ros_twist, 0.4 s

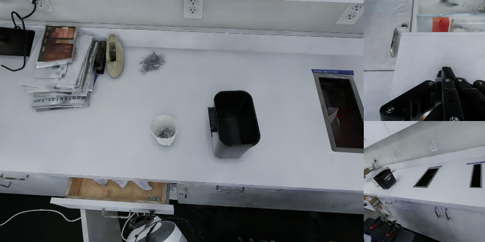R 303 504 -90, 50 -2 -87, 5 100 1, 0. Camera 227 397 792, 45 0 -89, 1 -100 0

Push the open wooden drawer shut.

twist: {linear: {x: 0.115, y: -0.006, z: -0.006}, angular: {x: -0.02, y: -0.34, z: -0.01}}
gripper: {position: 0.000}
